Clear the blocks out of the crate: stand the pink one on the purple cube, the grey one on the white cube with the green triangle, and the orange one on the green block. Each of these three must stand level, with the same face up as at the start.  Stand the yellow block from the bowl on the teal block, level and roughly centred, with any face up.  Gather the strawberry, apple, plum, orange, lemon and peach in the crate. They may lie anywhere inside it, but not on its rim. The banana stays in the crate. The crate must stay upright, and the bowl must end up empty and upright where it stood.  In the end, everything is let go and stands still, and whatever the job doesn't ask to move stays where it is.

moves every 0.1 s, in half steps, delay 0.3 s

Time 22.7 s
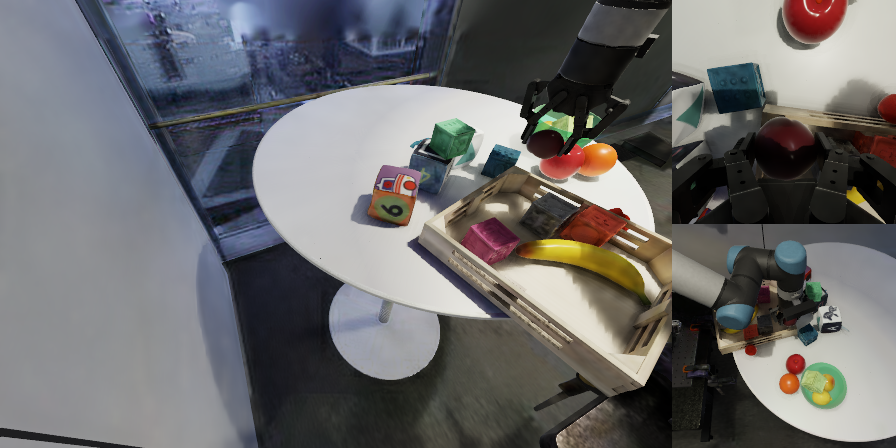C547 R596567358500600500569500428051

R446538291
R446542291
R453544315
R459544336
R469540375
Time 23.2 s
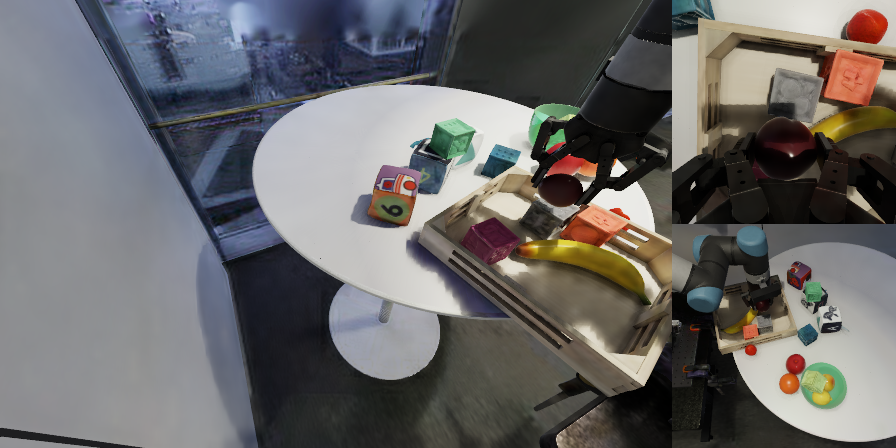C547 R587571328500600500569500428051

R478538408
R484526442
R492518467
R494510485
R497504493
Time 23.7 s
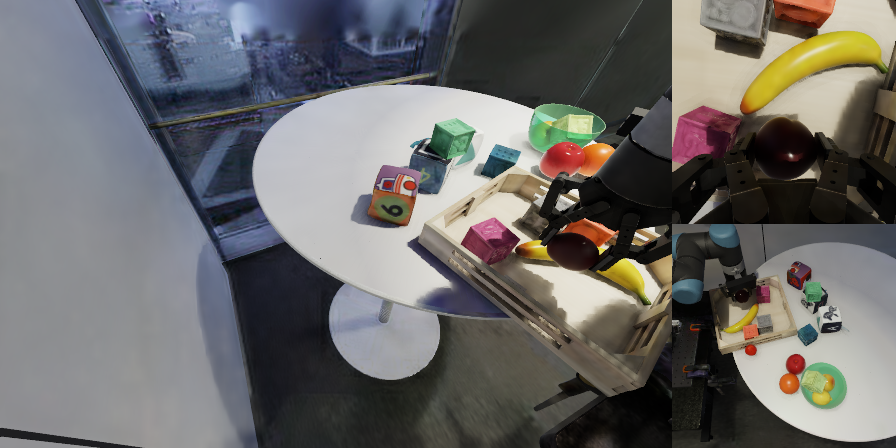C547 R582577305500600500569500428051

hold
hold
hold
hold
hold
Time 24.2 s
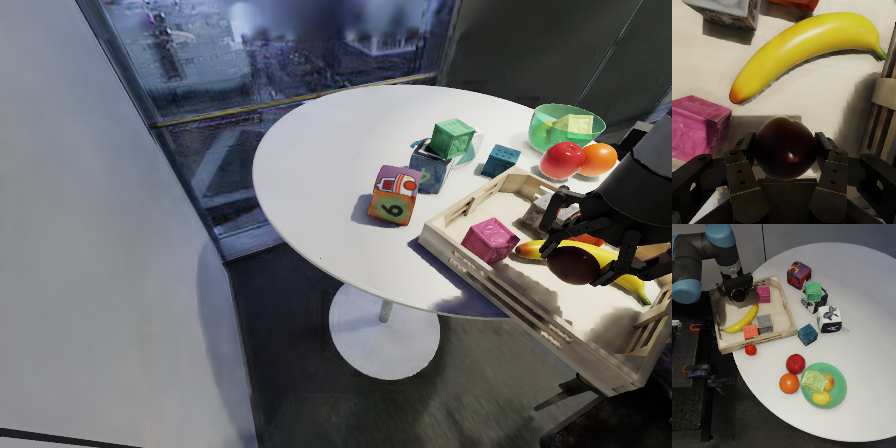C547 R581579302500600500569500428051

R501520504
R501540504
R501552504
R503558503
R503552501
R503544501
R503532501
R503522501
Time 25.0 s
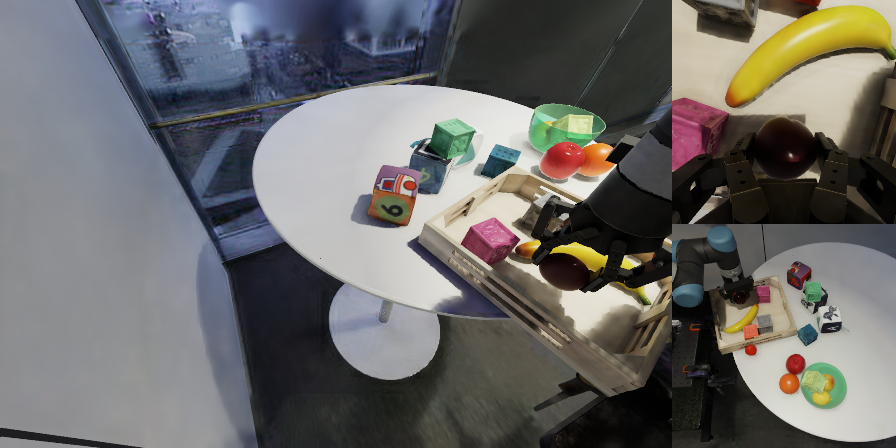C547 R581584302500600501569500428051

R503512501497500499517
R503506501497500499517
R503480501497500499517
R503454501498498501517
R506416511500474500519
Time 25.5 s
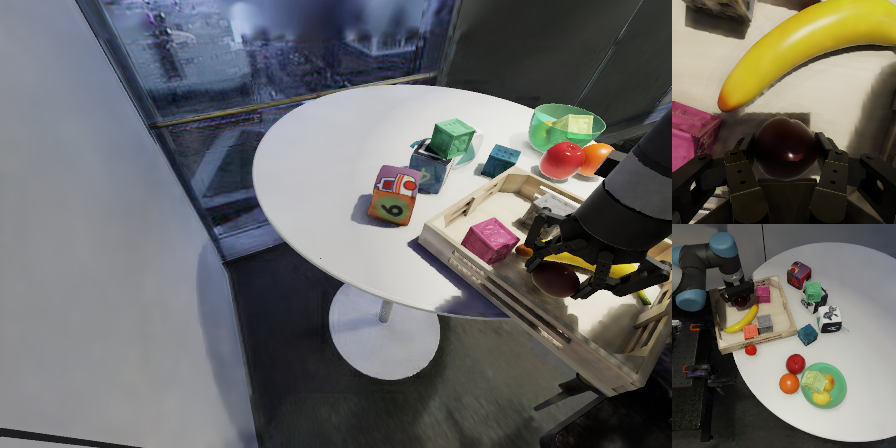C547 R581588302500600500569500428051

R509386518500450500505
R516382537500424500500
R524388553500408500500
R533412569501398502500
R540436581501394502500
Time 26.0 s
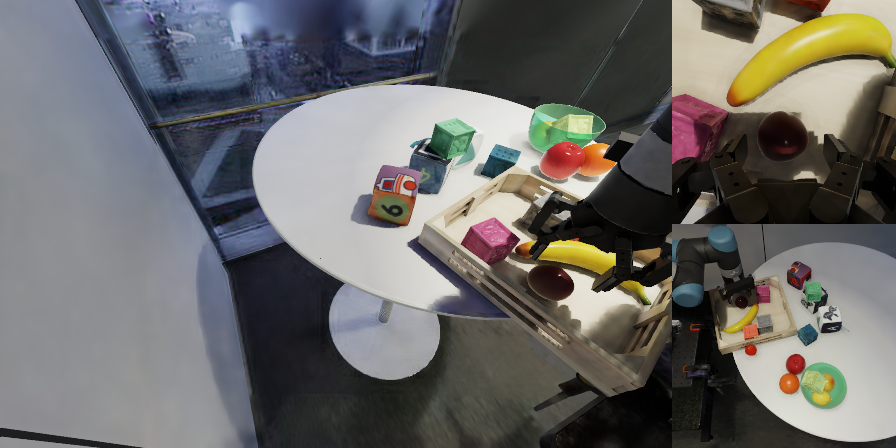C547 R581580303500600500575499434069

R545462590501392502500
R547480596500390500500
R548498599500390500500
R552512602500390500500
R552524602500396500500
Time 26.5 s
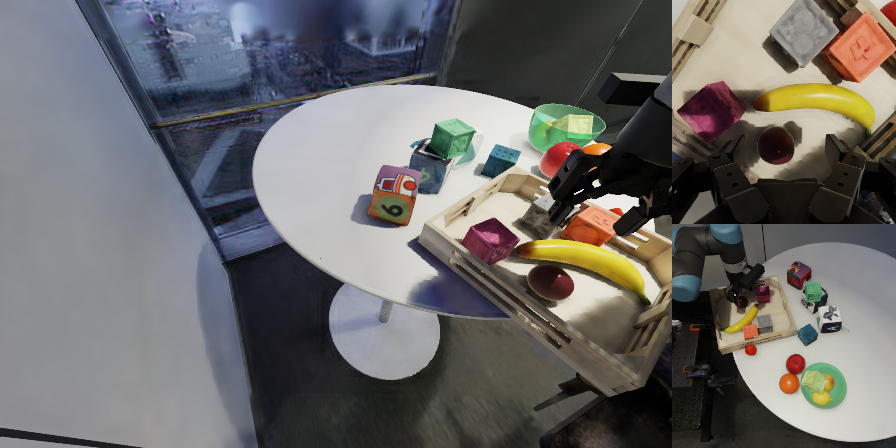C547 R586569313500600500598500481071

R552534602500404500500
R544534588500424500500
R536534572500442500500
R524524551500462500500
R515516533500478500500
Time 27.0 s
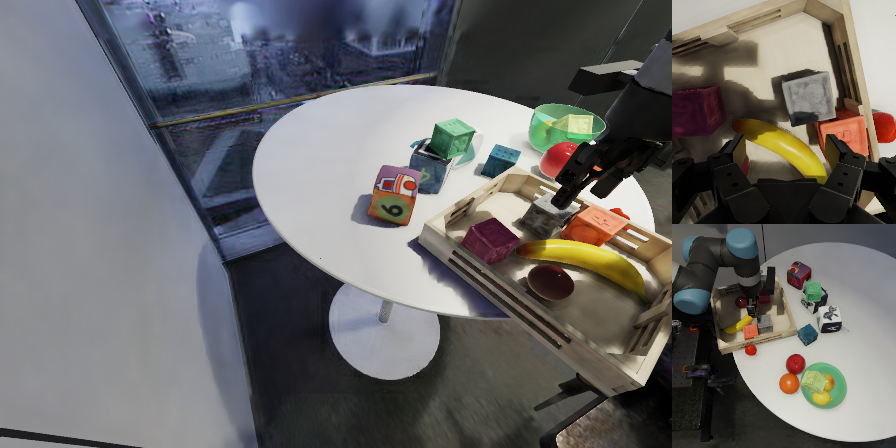C547 R593571327500600500594500535071

R510508520500488500500
R504502511
R503500507
R502498506
R501498504
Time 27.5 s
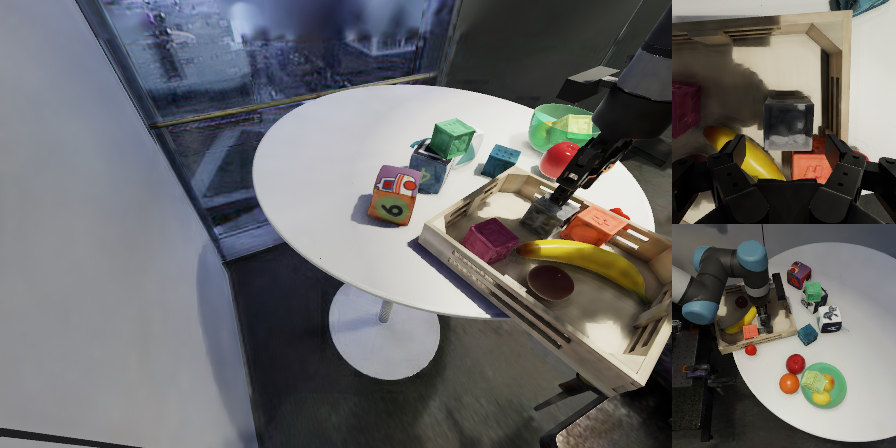C547 R597574334500600499585500553071

hold
hold
hold
hold
hold
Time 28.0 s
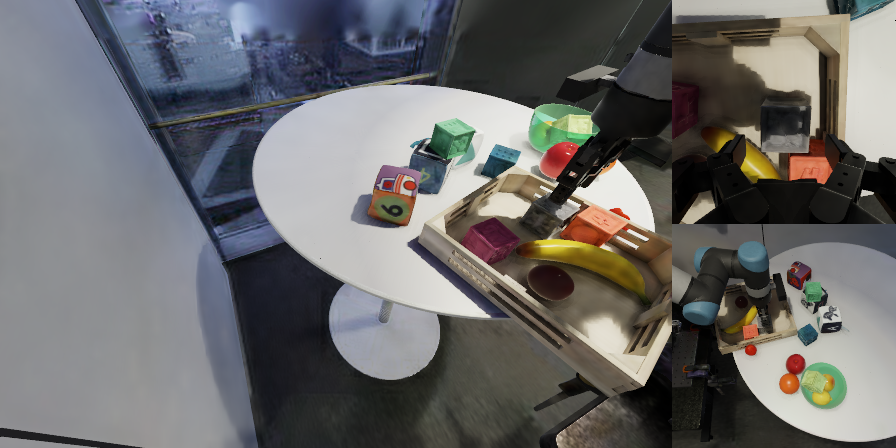C547 R597574335500600500584500554071

R500524500500502500500
R499548503
R499572503500504500500
R500590500
R499584498
R501574497
R500554496500500500493
R500536496498500501493
R500522496498500501486
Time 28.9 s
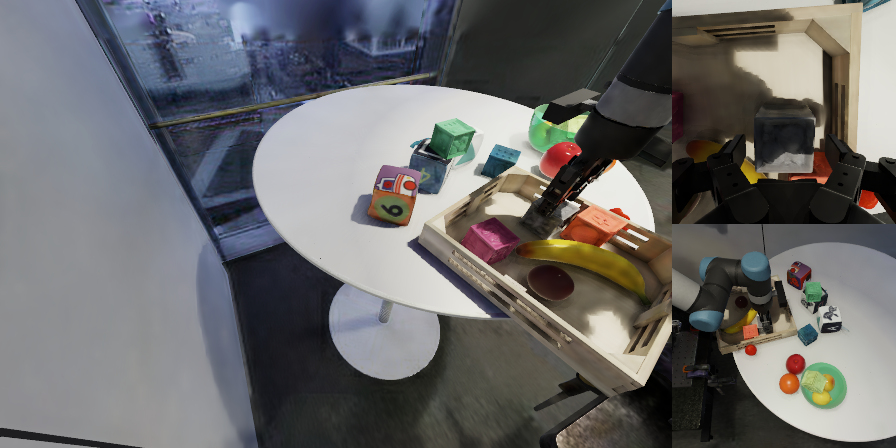C547 R597584336500600500585500553071

R501512497498500501486
R499504498500500500460
R499500498500500500460
R499496498500500500460
R499494496500500500460
